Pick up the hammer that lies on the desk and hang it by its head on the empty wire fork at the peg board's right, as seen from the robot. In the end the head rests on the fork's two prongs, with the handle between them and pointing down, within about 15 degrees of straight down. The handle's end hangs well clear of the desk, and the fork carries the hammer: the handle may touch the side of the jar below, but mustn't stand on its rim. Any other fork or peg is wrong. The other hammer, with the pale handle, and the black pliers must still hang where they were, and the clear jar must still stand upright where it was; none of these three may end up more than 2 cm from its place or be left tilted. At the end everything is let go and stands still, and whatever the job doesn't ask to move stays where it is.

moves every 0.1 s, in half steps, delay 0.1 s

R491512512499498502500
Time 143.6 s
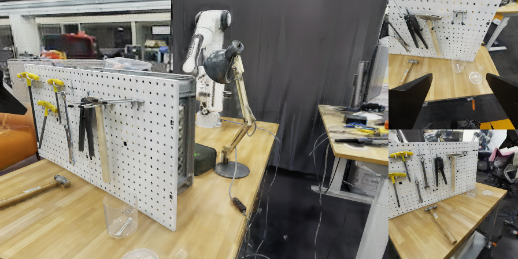C517 R425524350538565566587501450086

R483524524499496504500
R470548547498492506493
R458564563498492510493
R448578577496492511500
R445580582496492511500
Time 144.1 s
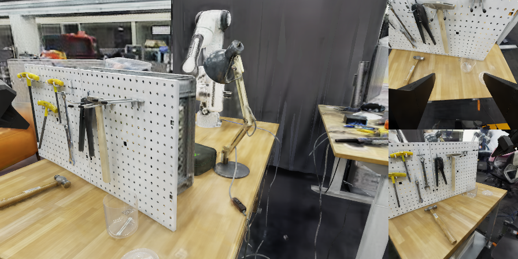C517 R416537363529569567590505456079

R446582584497492509494
R446584583495494509494
R445582582495498509495
R444582584495498509500
R446582584495500509494
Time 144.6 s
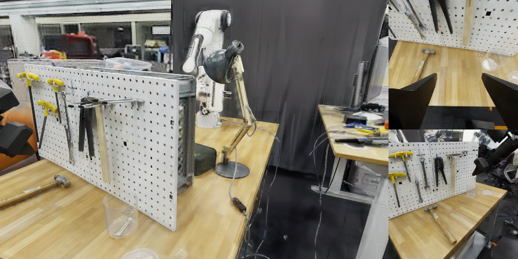C517 R402559383520574564591510460066

R446582584495500509500
R446582584495502507500
R444582584495504507500
R446582584496504505494
R446582584496506505494
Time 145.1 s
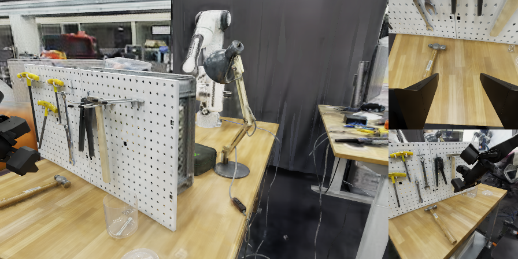C517 R388581404517578560590513458060

R444582584496506505500
R446580583496508505500
R452572574496508505493
R457564565497506503493
R470546547497504501495
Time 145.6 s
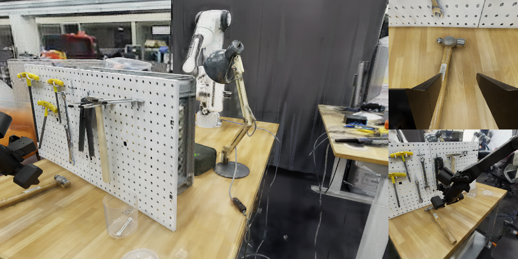C517 R375601422517581556587514453049

R481528534
R492514516
R498502506
hold
hold
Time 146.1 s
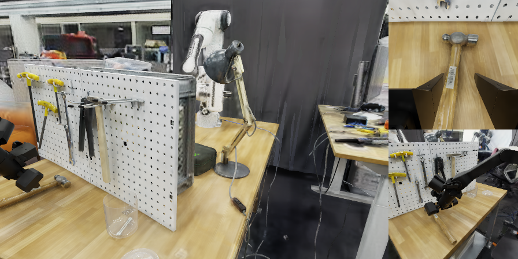C517 R373605426518582555587513452048

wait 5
R501508509500498500500
R501520515498494499500
R503532527499488497500
R503540533497484497500
R504536531497486497500
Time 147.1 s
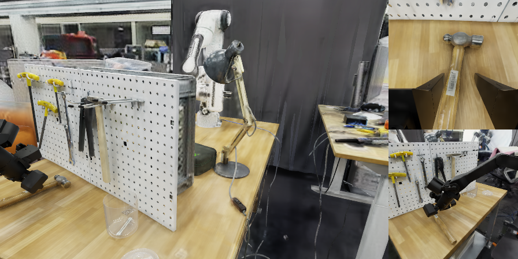C517 R374610431515582555590512457048

R501528526499488497500
R500520517499492497500
R500512513501494498500
R501506504
hold
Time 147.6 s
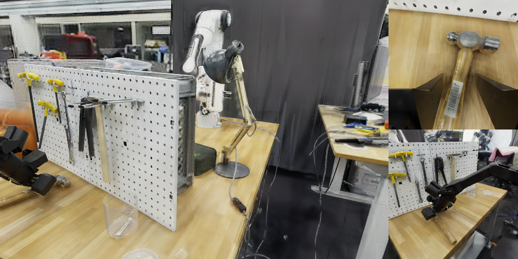C517 R374615435513582556592511463048

hold
hold
R500500500500500500460
R500502500500500500460
R500502500500500500467
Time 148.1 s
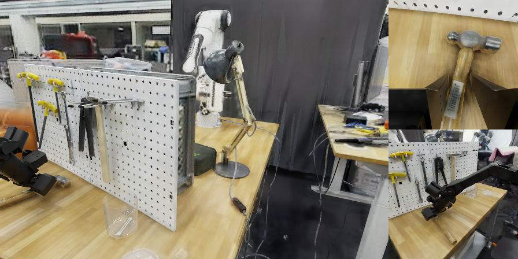C517 R374615435513582556592511463019

R498484506502500501482
R496494501500500500482
R497496501500500500482
R500500483492498504490
R499498468483496506490
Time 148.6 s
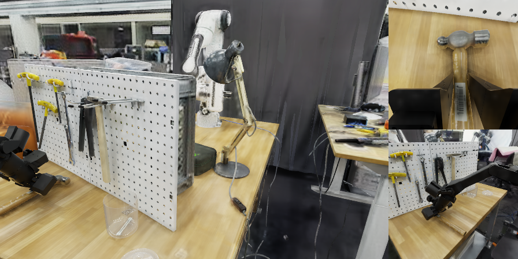C517 R374615434512583554593510463019

R502500443471494511490
R505498429465496513490
R503500429465496513490
R503502435468498512490
R502492458480498508490
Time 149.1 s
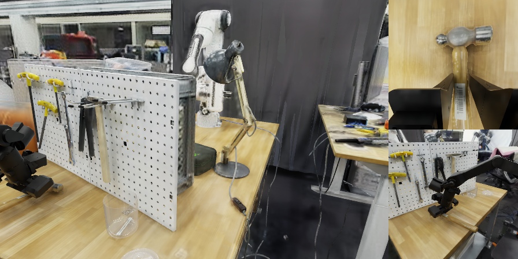C517 R374613418501595531592511463019

R504482478492500504490
R508460484
R511438483
R518412475513498498490
R527400467523498500490
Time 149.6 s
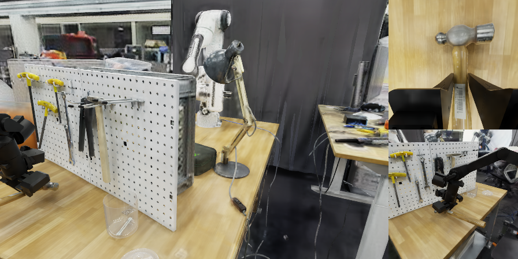C517 R376603411500596528592511463019

R533392461537498499490
R543388458548500498490
R548386456553500496490
R553390453553502494490
R561396454552506491490
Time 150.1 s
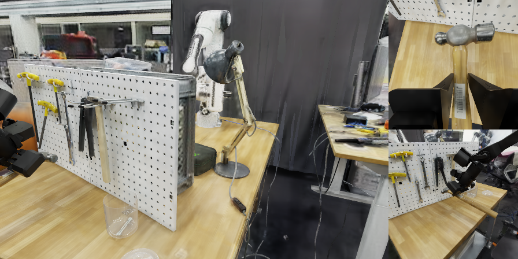C517 R387576402502578562593522470019

R566400454551508489490
R571406456549510488490
R577410458548512486490
R580418463549514484490
R580426467547514481490
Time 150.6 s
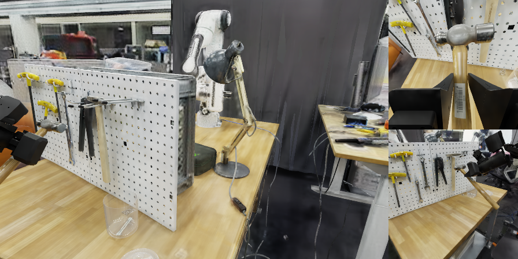C517 R406553392516545588593524471019

R578434473546512479490
R575440476545512476490
R574446478544512473490
R573448480543514471490
R575452481541514470490
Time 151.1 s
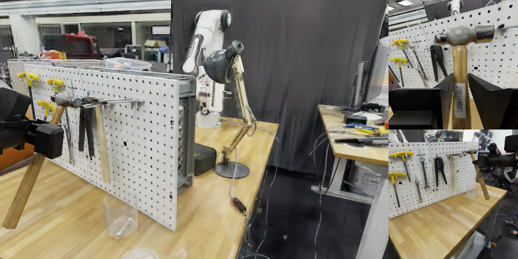C517 R425539387531505595594515469019

R577454481538516471490
R566458484533514474490
R554466488526512475490
R537472492520508482490
R525480494513506488490
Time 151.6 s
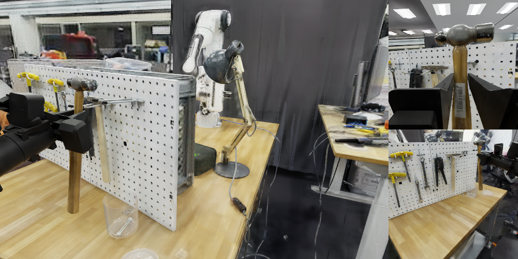C517 R441530384539474588592504461019

R511488498507502494490
R503494499
R500494500
R500494500
R500494500
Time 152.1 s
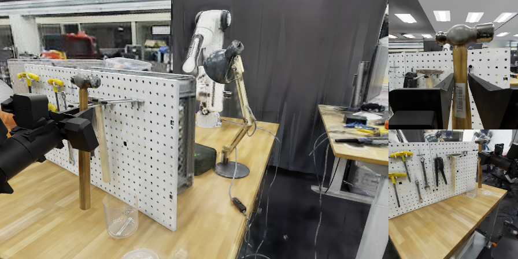C517 R443529384539471588592503460019

R498494499
hold
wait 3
R507506511504502501490
R510516525507500505490
R522510538508500503490
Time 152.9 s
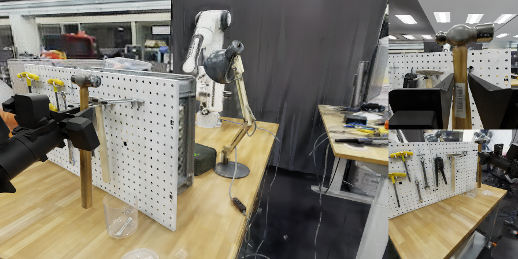C517 R444530386539469587592504460019

R531502543507500498490
R536496547506500496490
R536498547506500496490
R536498547506500496490
R536500547506500496490
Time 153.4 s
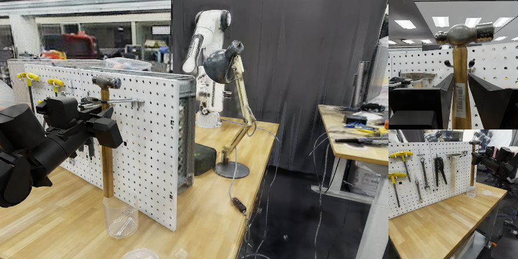C517 R452530397539464585592505460019

R536496547506500496490
R536498547506500496490
R527496536
R519498524
R512502515
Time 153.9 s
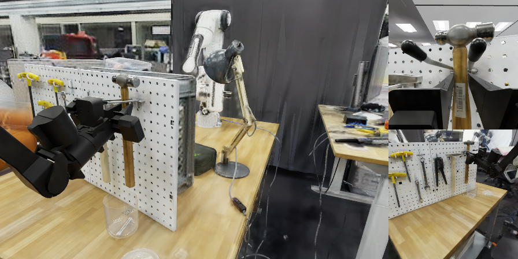C517 R460530407538460583592503460019

R505506510
R502514505
R502520501
R500526500500502500490
R500528500
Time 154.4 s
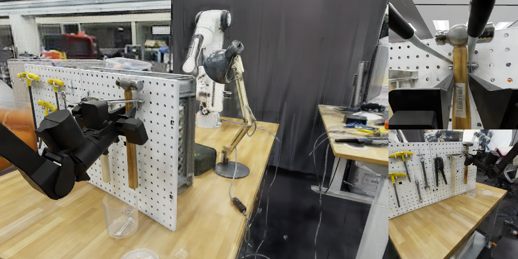C517 R461534408538460583592503460019

R499524502500504500490
R502522501
R500516500500504500490
R499512502
R500506500
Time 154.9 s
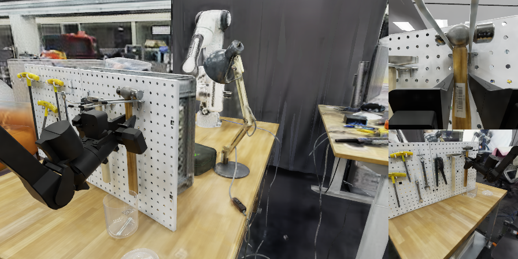C517 R461539408540460582590503457019

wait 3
R500504500
hold
R500502500499500502533
R500502500499502502533
R500500500500500500529
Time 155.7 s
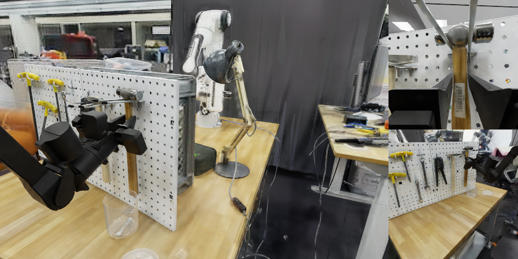C517 R461538408541459582590503457043

R499502502498500499508
hold
hold
hold
hold
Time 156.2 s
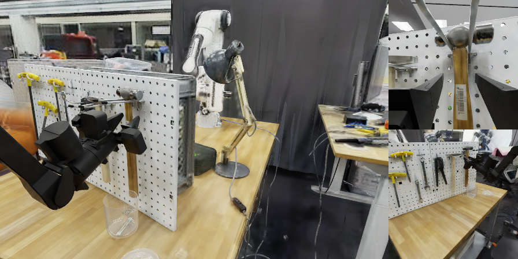C517 R461538408541459582590503457050

hold
R491500488497500501509
R484500475494500504509
R463502450486500508514
R444500431482500508508
R437502417478500509515
R432500411477500511509
